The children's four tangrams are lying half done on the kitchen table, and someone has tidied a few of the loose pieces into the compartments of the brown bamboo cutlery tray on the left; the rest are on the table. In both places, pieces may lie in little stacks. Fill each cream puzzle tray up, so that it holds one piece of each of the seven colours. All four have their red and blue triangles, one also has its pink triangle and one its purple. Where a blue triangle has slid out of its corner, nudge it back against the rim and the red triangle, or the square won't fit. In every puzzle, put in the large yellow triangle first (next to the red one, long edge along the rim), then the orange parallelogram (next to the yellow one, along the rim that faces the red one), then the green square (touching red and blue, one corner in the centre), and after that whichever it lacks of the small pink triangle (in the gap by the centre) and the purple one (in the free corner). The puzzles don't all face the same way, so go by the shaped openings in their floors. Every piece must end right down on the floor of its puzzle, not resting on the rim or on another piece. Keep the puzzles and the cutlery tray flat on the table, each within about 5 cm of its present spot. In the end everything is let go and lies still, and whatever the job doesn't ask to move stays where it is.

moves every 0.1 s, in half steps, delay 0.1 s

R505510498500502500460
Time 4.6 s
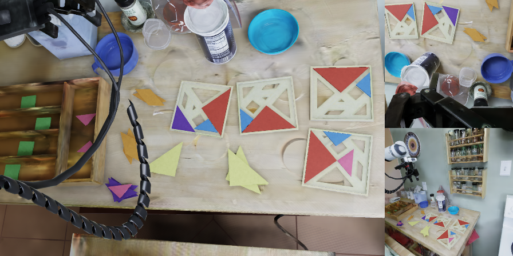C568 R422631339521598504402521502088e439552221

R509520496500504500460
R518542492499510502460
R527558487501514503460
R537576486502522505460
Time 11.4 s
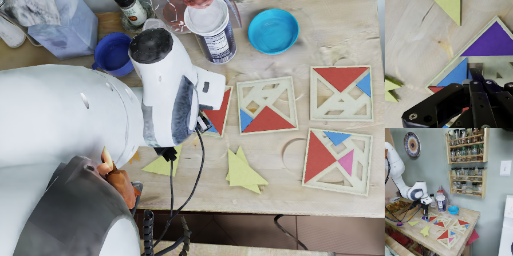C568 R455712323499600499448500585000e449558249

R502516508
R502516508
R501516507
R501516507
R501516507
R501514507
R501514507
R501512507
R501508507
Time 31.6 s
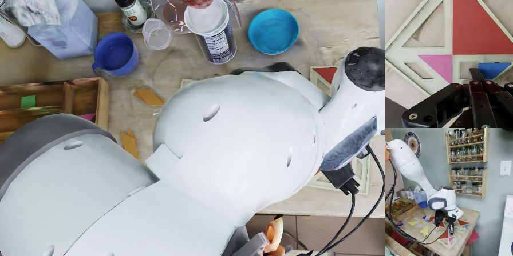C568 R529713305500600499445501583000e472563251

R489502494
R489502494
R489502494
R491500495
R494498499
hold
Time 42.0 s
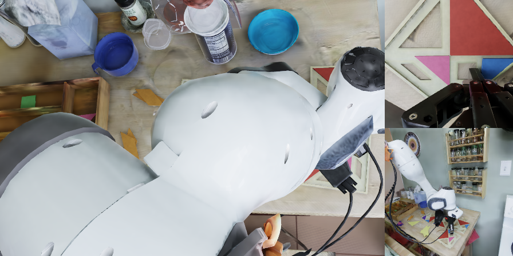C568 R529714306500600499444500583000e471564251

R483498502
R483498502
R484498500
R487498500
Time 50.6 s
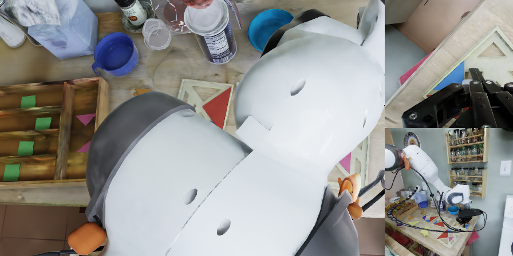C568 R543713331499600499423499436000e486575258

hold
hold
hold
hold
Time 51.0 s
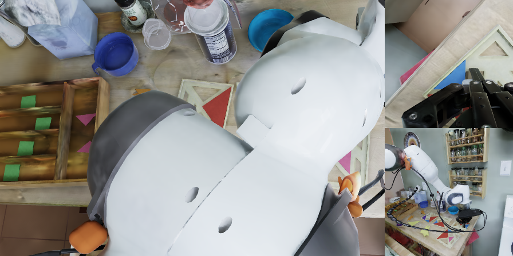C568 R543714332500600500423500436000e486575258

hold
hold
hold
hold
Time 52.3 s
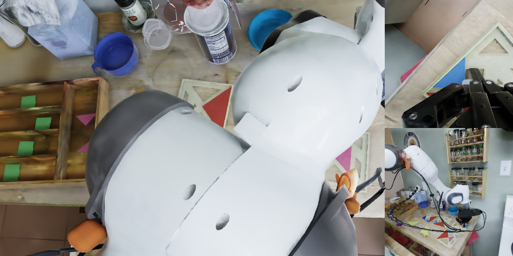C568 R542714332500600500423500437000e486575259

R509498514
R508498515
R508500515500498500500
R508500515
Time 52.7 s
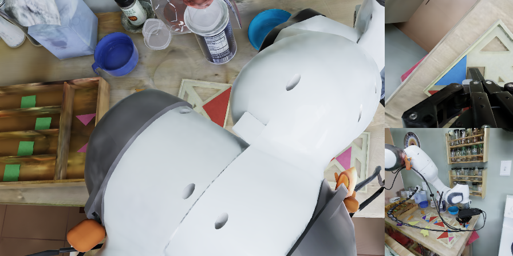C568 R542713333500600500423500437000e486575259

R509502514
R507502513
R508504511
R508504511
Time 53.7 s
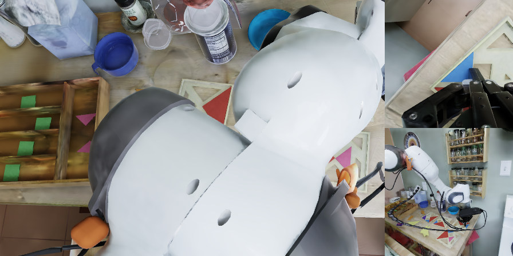C568 R543713335501600500423501436000e486576260

hold
R498502499
R498502499
hold
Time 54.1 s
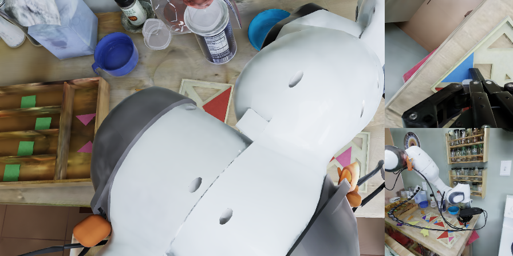C568 R544713335500600500423500436000e486576260

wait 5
R498498499
R500494500
R500494496
R499494493
R499496493
R498498492
R499498493
R499500493
R498502492
R499502493
R499502493
R499502493
R499502493
R499502493
R499502493
R499502493
R499502493
R499502493
R499502493
R498502492
R498502492
R498502492
R498502492
R499502490
R498504487
R498504487
R497504489
R497504489
R497504489
R497504489
R497504489
R497504489
R497504489
R497504489
R497504489
R497504489
R497504489
R497504489
R498504487
R496504486
R496504486
R496504486
R496504486
R496504486
R496504486
R496504486
R496504486
R496504486
R496504486
R496504486
R496504486
R496504486
R496504486
R496504486
R497506485
R496506486
R496506486
R496506486
R496506486
R496506486
R496506486
R496506486
R496506486
R496506486
R496506486
R496506486
R496506486
R496506486
R498504492
R502504496
R504502502
R504502502
R504502502
R504502502
R504502502
R504502502
R504502502
R504502502
R504502502
R504502502
R504502502
R504502502
R504502502
R504502502
R504502502
R502498501
R500494500
R499492493
R498492487
R499492486
R497492480
R494494477
R494494478
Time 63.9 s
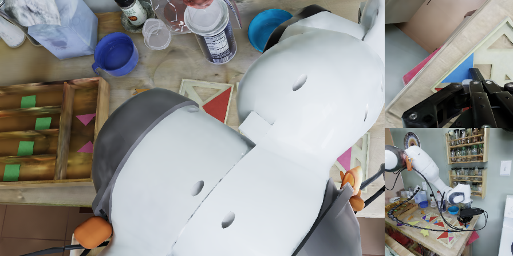C568 R544713334500600500423500436000e487576259

R492496482
R491496486
R491498491
R492500493
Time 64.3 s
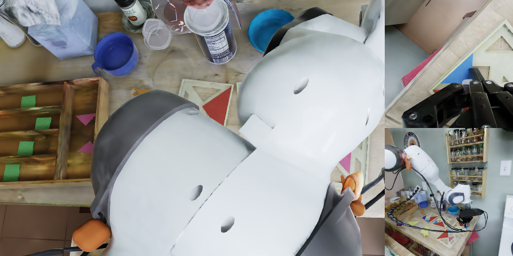C568 R544713332500600499423499436000e487576258

R492500493
R492502493
R492502493
R492502493
R492502493
R492502493
R492502493
R492502493
R492502493
R492502493
R492502493
R492502493
R492502493
R492502493
R492502493
R492502489
R492504482
R494504478
R494504478
R493504480
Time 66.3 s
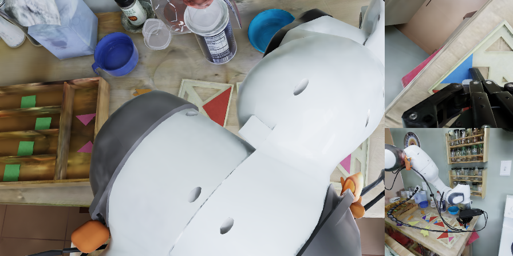C568 R545713331500600499423500436000e486575258

R492504485
R491504486
R491504488
R492504489
R492504489
R492504489
R492504489
R492504489
R492504489
R492504489
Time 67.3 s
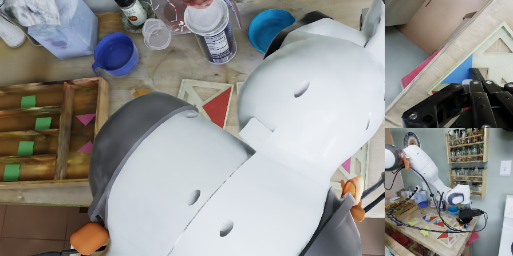C568 R545713331500600500423500436000e486575258

R491504491
R491504491
R491504491
R491504491
R493504487
R493504483
R493504483
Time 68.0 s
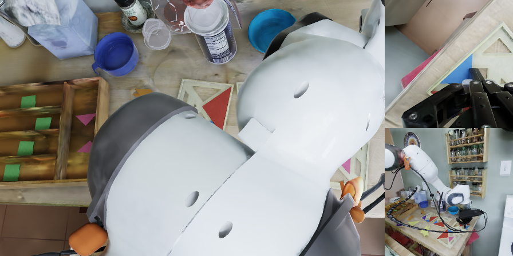C568 R545713330500600500423500436000e486575257

R492506485
R493506487
R494506490
R494504490
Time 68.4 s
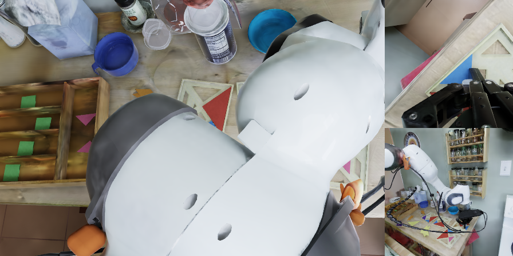C568 R545713329500600500423500436000e486574257

R494504490
R493504492
R493504492
R493504492
R493504492
R493504492
R493504492
R493504492
R494506490
R495506488
R495506488
R495506488
R495506488
R495506488
R494506490
R494506490
R494506490
R494506490
R494506490
R494506490
R494506490
R494506490
R494506490
R495506488
R495506488
R495506488
R495506488
R495506488
R495506488
R495506488
R495506488
R494506490
R494506490
R494506490
R494506490
R494506490
R494506490
R494506490
R495506488
R495506488
R495506488
R495506488
R495506488
R495506488
R494506490
R494506490
R494506490
R494506490
R494506490
R494506490
R494506490
R494506490
R494506490
R495506488
R495506488
R495506488
R495506488
R495506488
R495506488
R495506488
R494506490
R494506490
R494506490
R494506490
R494506490
R494506490
R494506490
R494506490
R495506488
R495506488
R495506488
R495506488
R495506488
R495506488
R495506488
R495506488
R494506490
R494506490
R494506490
R494506490
R494506490
R494506490
R494506490
R495506488
R495506488
R495506488
R495506488
R495506488
R495506488
R494506490
R494506490
R494506490
R494506490
R494506490
R494506490
R494506490
R494506490
R494506490
R497504496
R499504502
R500504504
R499504506
R501504507
R501504510
R501504512
R501504514
R500504516
R501504519
R500504521
R500504521
R500504521
R500504521
R500504521
R500504521
R500504521
R500504521
R500504521
R500504521
R500504521
R500504521
R500504521
R500504521
R501500510
R500496500
R500490500
R500486500
R500480500
R500474500
R500466500
R500458500
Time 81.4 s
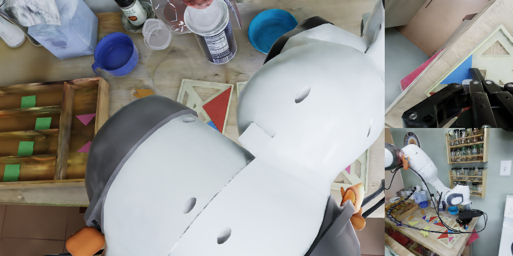C568 R545713328500600500423500436000e486574256

R497462501
R496466503
R493474505
R493482505
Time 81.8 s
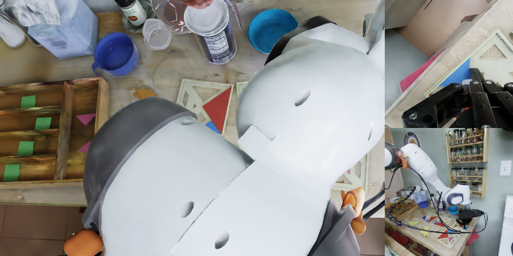C568 R545712327500600499423499436000e486574256

R494480506
R497478510
R501476512
R501474514
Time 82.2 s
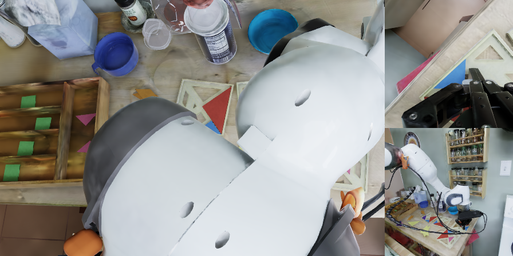C568 R544713326499600498423498436000e486573256

R501474514
R501474514
R501476514
R501480510
R499488506
R499496502
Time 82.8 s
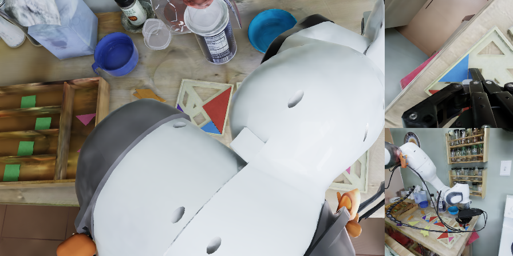C568 R545710327501600500424500436000e485573255

hold
R496504498
R496504498
hold
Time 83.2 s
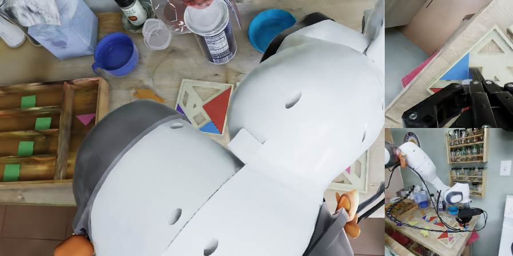C568 R545710328501600500423500436000e485572255

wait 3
R500506496
R500510491
R500510491
R503514490
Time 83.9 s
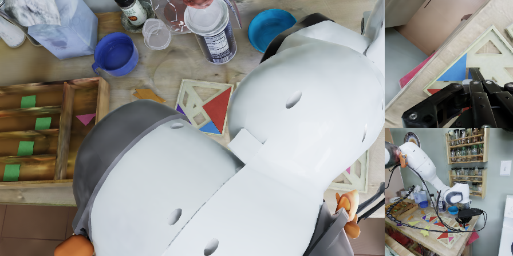C568 R544710327500600499423499436000e485572255

R505516491
R506516494
R505516498
R506516501
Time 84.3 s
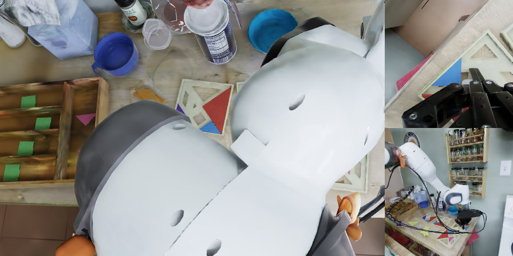C568 R543712325499600498423498436000e485572255

R509512505
R509510505505502496500
R511508506505502496500
R511508506505502496500
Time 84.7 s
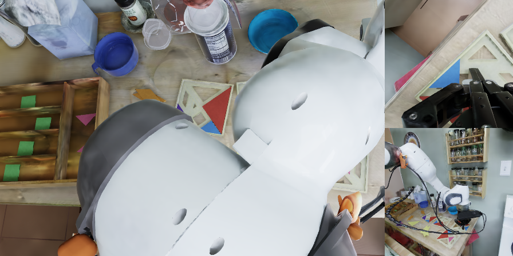C568 R543712325499600498423498436000e485573255

R511508506
R507506504
R506504501
R504502500
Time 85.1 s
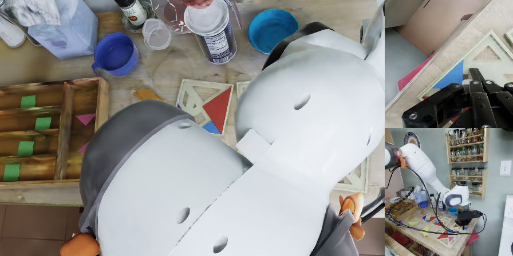C568 R544713325500600500423500436000e486573255

hold
hold
hold
hold
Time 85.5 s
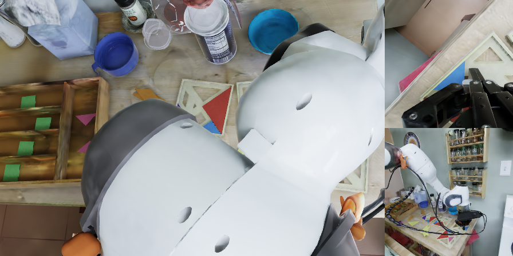C568 R544713325500600500423500436000e486573255

hold
R499500502
R500502504
R501502507
R500502509
R501502512
R502502513
R504502514
R505502516
R507500517
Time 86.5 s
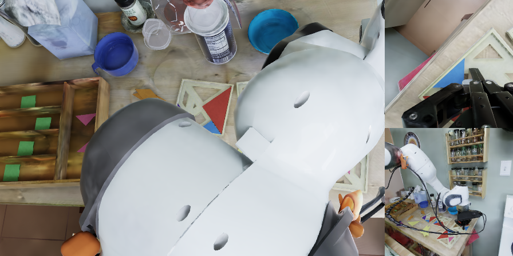C568 R544713326500600500423500436000e486573256

R507500517
R507502517
R505502516
R506502514
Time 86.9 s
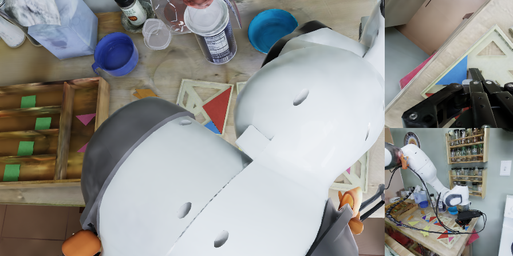C568 R544713327500600501423501436000e486573256

R505502512
R507502508
R507502508
R505500507
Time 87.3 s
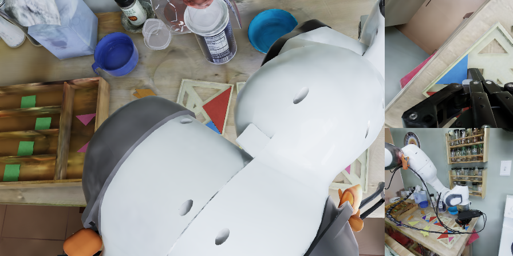C568 R544713328500600501423501436000e486574256

R506500506
hold
hold
hold
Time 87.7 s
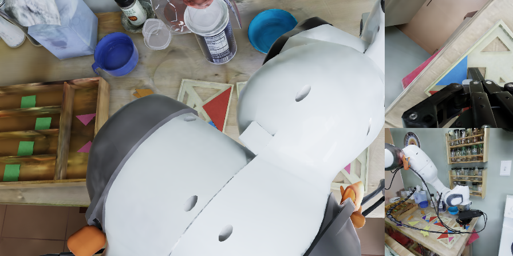C568 R544714329501600501423501437000e486574257

hold
hold
hold
hold
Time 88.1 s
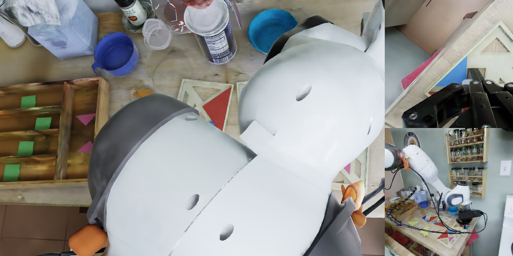C568 R545714329500600500423500437000e486575257

hold
R499500502
R500500504
R499500506
R501500507
R501500507
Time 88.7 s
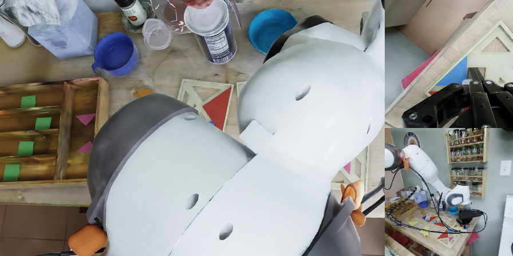C568 R545713329500600500423500437000e486575257

R501500510500498500500
R501502510
R501502510
R501502510
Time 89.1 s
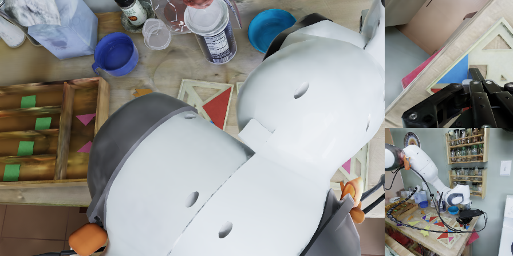C568 R545713330501600500423500436000e486575258

R501502510
R501502507
R502504505
R501504503
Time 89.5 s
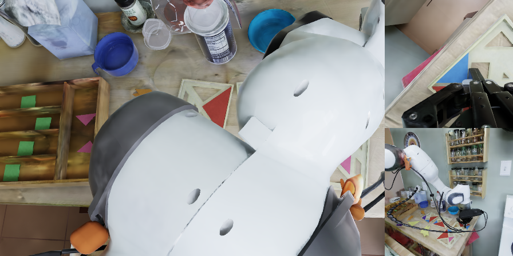C568 R545713331501600500423500436000e486575258

R501504503
hold
hold
hold
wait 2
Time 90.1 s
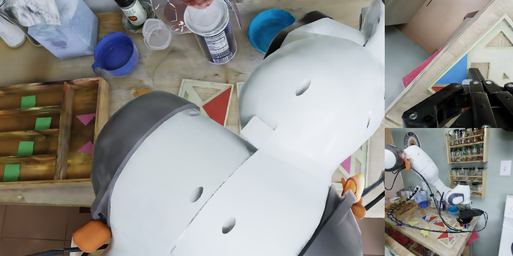C568 R545714332500600500423500436000e487576258

hold
R499500502
R501498503
R502498505
R502500505
R501500507
R501500507
R501500507
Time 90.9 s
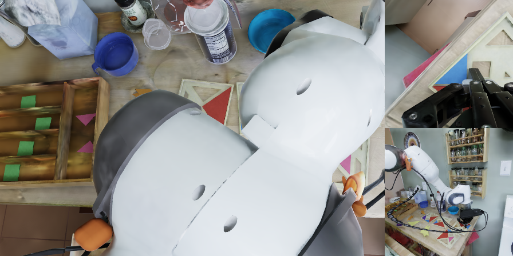C568 R545714332501600500423501436000e487576259

R501500507
R500500504
hold
hold
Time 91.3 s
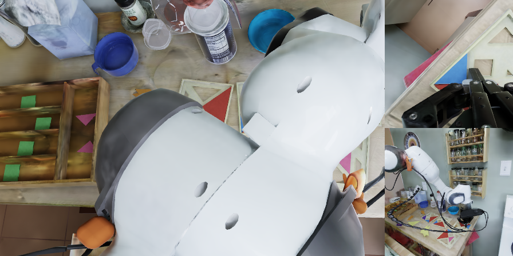C568 R545714333501600500423501436000e487576259

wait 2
R498496499
R497492496
R497484496
R497476496
R488466493500500500540
R478460490500502500540
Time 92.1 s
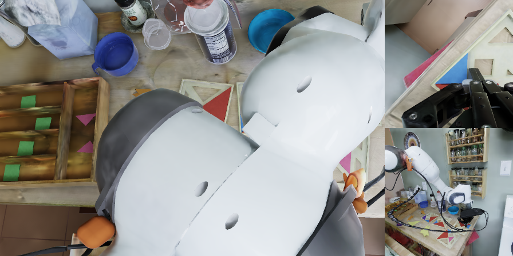C568 R546713333500600500423500436001e487576259

R450460482500510500540
R424466473500518500540
R401472460502526501540
R390476455502530501540
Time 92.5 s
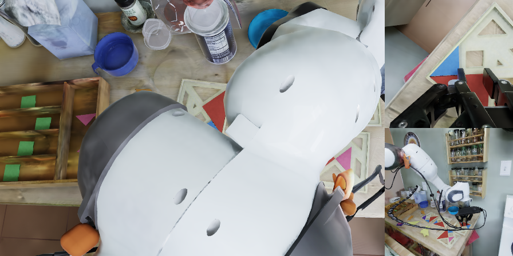C568 R541710333501600499420500440033e484573258

R397478456504530500540
R398480457505534498531
R397480456507540499522
R406482459507538499513
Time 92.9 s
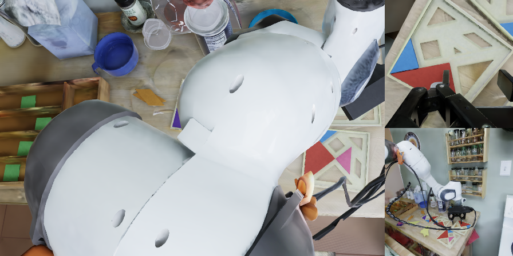C568 R527709329500600497412498453068e477568255

R405480458507540499505
R405480458506544497500
R420480464506538497500
R416480462506540497500
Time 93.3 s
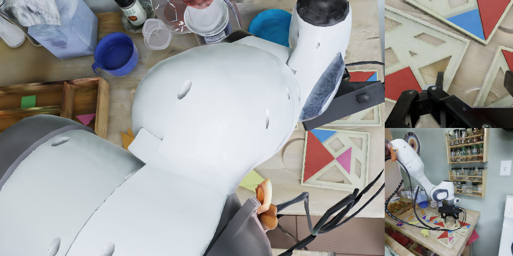C568 R514708325500600497404499471077e470564252

R413480460508546498500
R430482465507538499500
R425482462507540499500
R421482462508544498500
